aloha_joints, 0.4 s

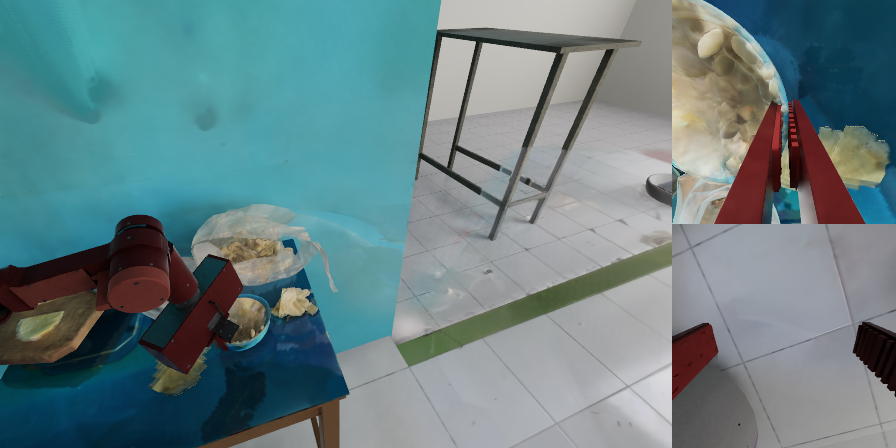R joints 117 -77 -88 -77 18 51 -7, 374 -379 -426, 23 3 -97, 1 -100 -3, 92. L joints -32 63 -5 -94 -75 84 44, 681 213 49, 18 -7 -98, -91 35 -20, 3. Base. Camera 322 0 567, 82 0 -58, 0 -100 -1
[-0.565, 1.100, -0.089, -1.644, -1.309, 1.469, 0.769, 0.03, 2.045, -1.351, -1.538, -1.337, 0.314, 0.895, -0.130, 1.00, 0.000, 0.000, 0.000]

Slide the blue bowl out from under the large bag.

[-0.559, 1.084, -0.092, -1.690, -1.324, 1.456, 0.899, 0.01, 2.045, -1.351, -1.538, -1.337, 0.314, 0.895, -0.130, 1.00, 0.000, 0.000, 0.000]
